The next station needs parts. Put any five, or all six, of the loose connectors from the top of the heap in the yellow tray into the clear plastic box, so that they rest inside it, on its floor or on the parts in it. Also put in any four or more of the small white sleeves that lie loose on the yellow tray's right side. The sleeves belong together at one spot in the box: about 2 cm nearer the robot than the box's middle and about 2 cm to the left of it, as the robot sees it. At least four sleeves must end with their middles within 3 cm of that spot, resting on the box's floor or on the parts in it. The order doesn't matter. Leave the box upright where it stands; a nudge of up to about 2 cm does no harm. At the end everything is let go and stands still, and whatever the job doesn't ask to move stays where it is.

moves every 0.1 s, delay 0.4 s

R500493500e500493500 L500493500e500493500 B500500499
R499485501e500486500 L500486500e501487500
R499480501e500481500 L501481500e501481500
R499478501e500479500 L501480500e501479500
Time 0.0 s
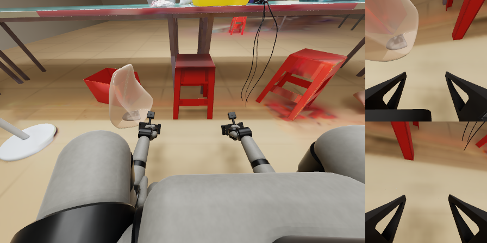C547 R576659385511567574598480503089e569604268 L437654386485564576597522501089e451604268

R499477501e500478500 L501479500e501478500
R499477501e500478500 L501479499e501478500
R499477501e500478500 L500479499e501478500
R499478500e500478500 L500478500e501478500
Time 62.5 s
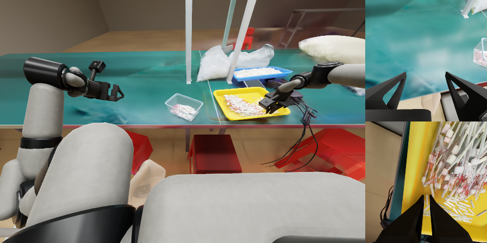C547 R610605357501600501458499591012e609520275 L419576362515570570598500479089e419576261

R499498498
hold
R500498500
hold
hold
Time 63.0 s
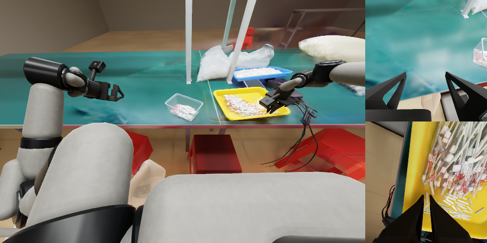C547 R610604357501600501458499591012e609520274 L419576362515570570598500479089e419576261

hold
R500501500
R501504501
R501507501
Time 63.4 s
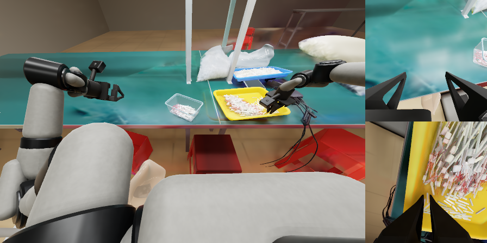C547 R610604357501600501458500591012e609520274 L419576362515570570598500479089e419576261

R500510501
R500510501
R500510500
R501508500500499499489
R501505500500499499489
R501505499
R501505499
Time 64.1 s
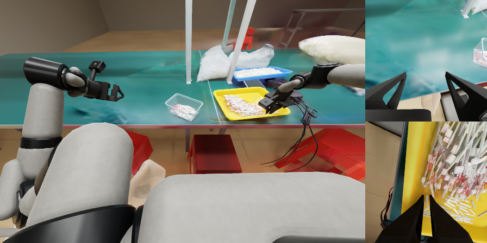C547 R610606357500600501459499591012e609521275 L419576362515570570598500479089e419576261

R501505499
R501505498
R501505499
R501505499
R501505499
R501505499
R501502499499500500514
R501499499499500500511
R501490499500500500508
R500481499
R503468506500504500500
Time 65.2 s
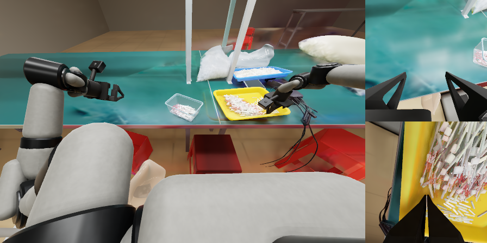C547 R610607358500600501458499591003e609521275 L419576362515570570598500479089e419576261

R507459513500508500500
R508467516501509500500
R506478515501508500500
R501492508500504501500
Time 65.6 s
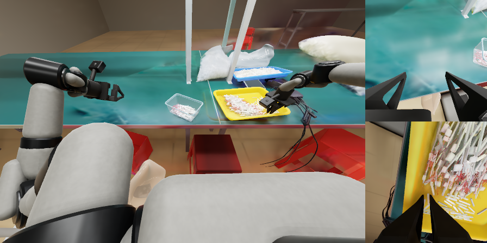C547 R610603357501600500459501591012e608520275 L419576362515570570598500479089e419576261

R499497503
R498498501
R499498501
R499498501
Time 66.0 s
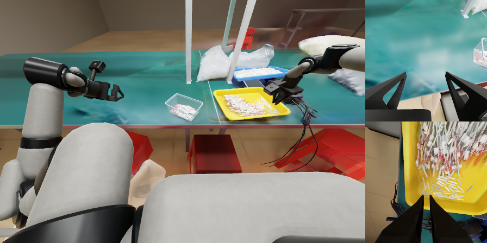C547 R613593362501600500470500595012e607517276 L419576362515570570598500479089e419576261

R499498501
hold
hold
R504506493500502500500
R508513486500504500500
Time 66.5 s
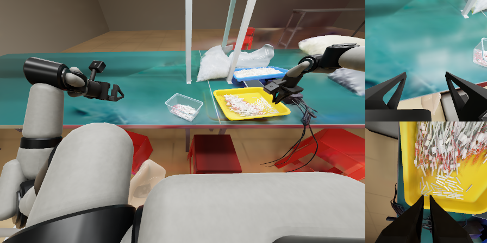C547 R613592363501600500470500596012e607517276 L419576362515570570598500479089e419576261

R511522485500506499500
R511527488501507499500
R504522494501504500500
R501516498
R501506501
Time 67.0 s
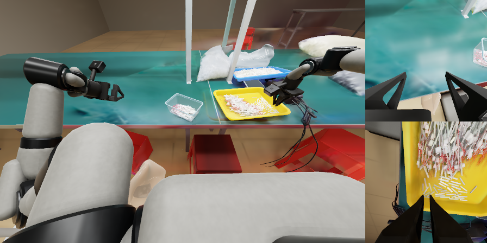C547 R615595360501600500473500596012e608518275 L419576362515570570598500479089e419576261

R501501501
R501500502
R502499502
R502499502
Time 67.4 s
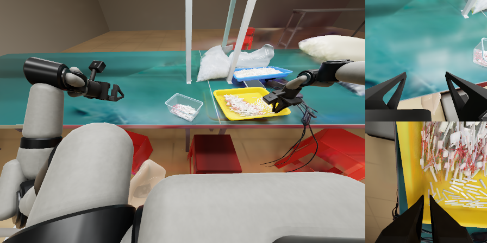C547 R616603357500600499478501597012e609519274 L419576362515570570598500479089e419576261

R502500501
hold
hold
hold
hold
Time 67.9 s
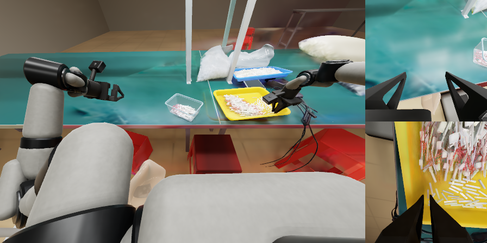C547 R616603357500600500478500597012e609520274 L419576362515570570598500479089e419576261

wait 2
R501502499
R501505499
R501508498
R501510498
R501509499
R500509499
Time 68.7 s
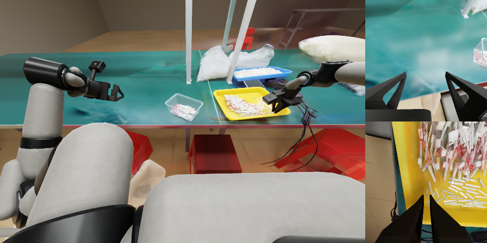C547 R616604358500600501478499597012e609520274 L419576362515570570598500479089e419576261

R499507498499500500489
R499506497499500500489
R499504498
R500504498
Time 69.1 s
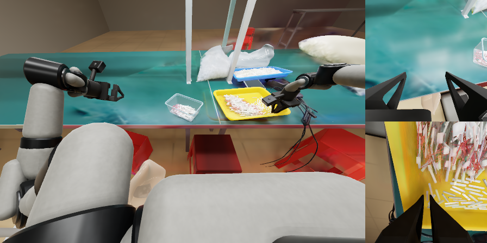C547 R617606358501600502478498598012e609521274 L419576362515570570598500479089e419576261

R500504498
R500504498
R500504498
R500504498
